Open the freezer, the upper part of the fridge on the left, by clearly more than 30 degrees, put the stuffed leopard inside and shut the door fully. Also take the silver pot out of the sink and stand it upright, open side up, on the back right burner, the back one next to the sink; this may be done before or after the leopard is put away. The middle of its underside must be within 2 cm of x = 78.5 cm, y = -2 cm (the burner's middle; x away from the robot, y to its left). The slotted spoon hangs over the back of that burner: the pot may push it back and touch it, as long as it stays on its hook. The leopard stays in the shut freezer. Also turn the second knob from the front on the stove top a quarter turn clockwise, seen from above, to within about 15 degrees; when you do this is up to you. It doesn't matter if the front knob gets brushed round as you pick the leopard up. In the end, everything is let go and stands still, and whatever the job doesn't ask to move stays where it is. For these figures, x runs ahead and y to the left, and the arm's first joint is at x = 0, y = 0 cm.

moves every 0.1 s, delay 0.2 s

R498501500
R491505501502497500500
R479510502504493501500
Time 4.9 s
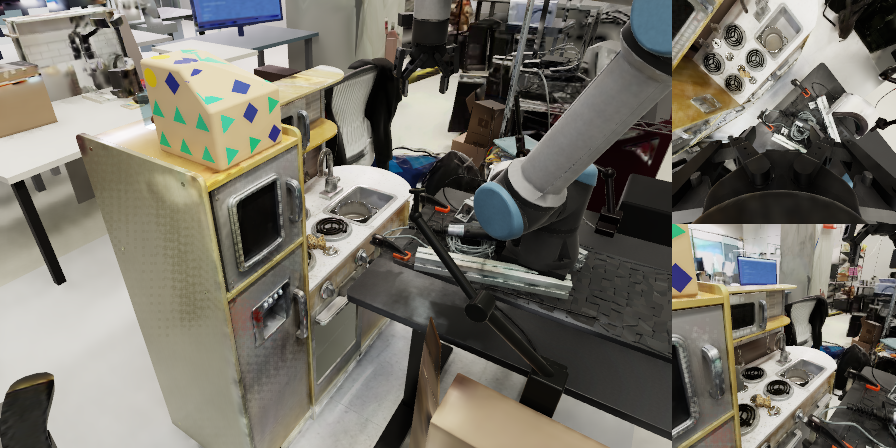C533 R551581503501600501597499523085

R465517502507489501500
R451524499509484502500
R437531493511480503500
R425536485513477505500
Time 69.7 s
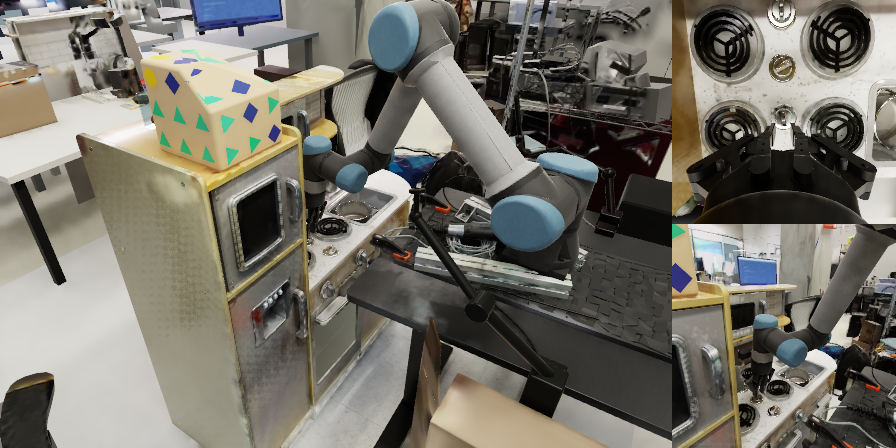C533 R481695532490599507557500582027

R496505502497499495500
R496505501497499495500
R496505501498499496500
R496505500498499496500
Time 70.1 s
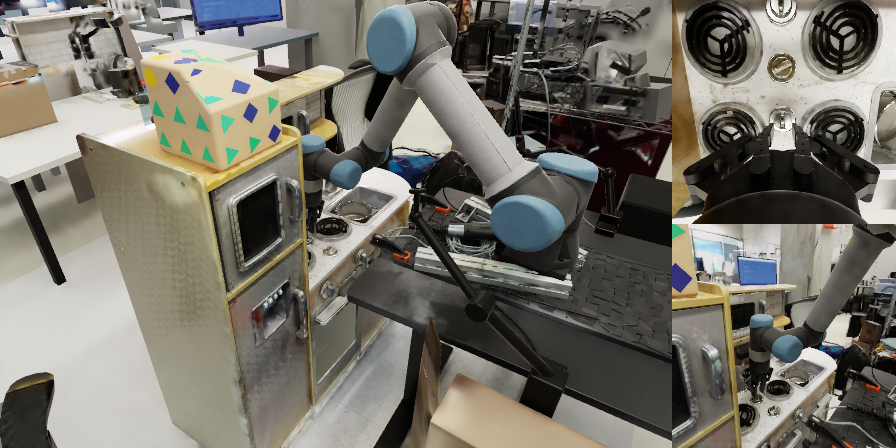C533 R480696533494600504556500583030

R497505500498499496500
R497505499498498497500
R497504499498498497500
R496504499498498497500
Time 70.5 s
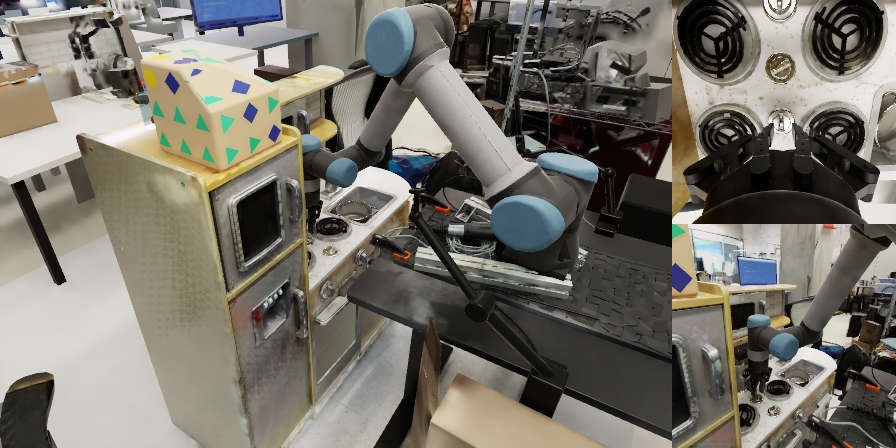C533 R479697534497600502556500583030

R497504498
R497504498
R498504497
R498504497
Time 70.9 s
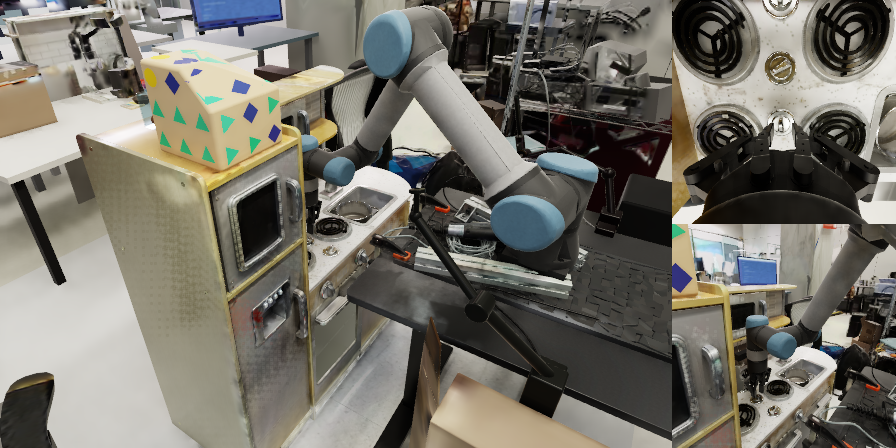C533 R479698534499600500555500584030

R498504497
R498505497
R498505497
R498504497
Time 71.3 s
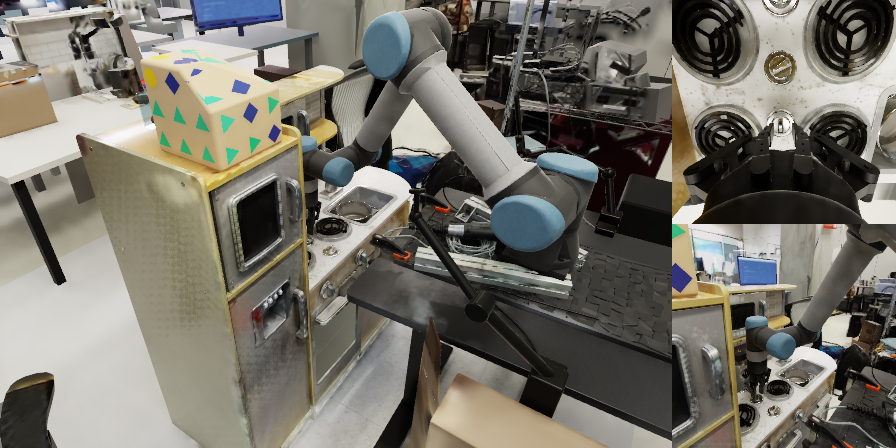C533 R479699534500600500555500584030

R498503497
R497501497
R497501497
R497500498
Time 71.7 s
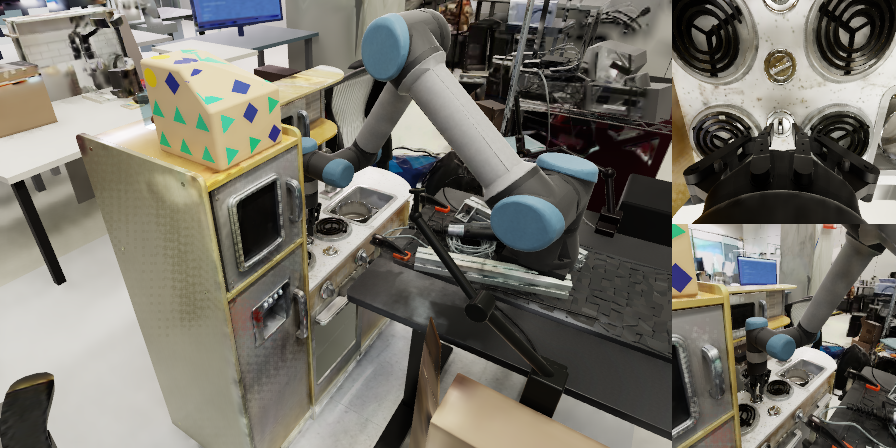C533 R479700534500600500555500584030

R498500498
hold
hold
hold
